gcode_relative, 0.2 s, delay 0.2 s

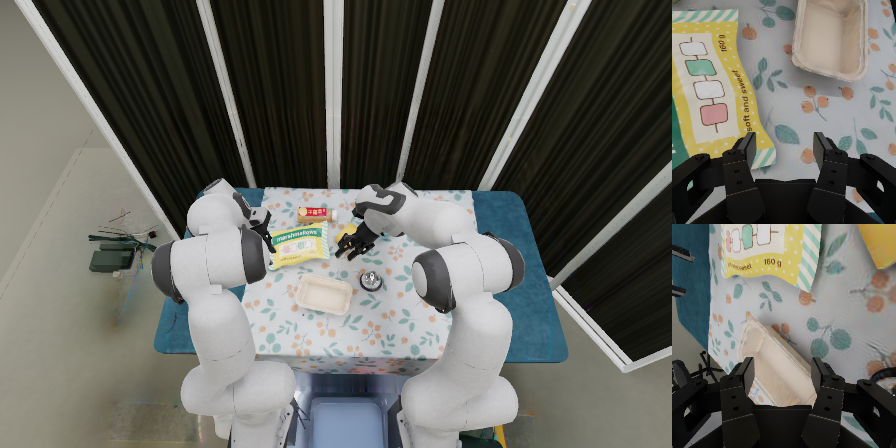R 479 19 128, -32 58 -75, 23 -72 -65, 51. L 476 285 105, -25 -45 -86, -96 4 26, 51. Camera -155 23 1248, 56 3 -83, 5 -100 0

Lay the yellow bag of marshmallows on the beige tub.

T1 G91 G1 X14.8 Y7.2 Z-1.8 A-1.0 B-4.4 C7.0 S51.2
T2 G91 G1 X7.6 Y5.1 Z-1.9 A2.6 B-0.7 C1.2 S51.0
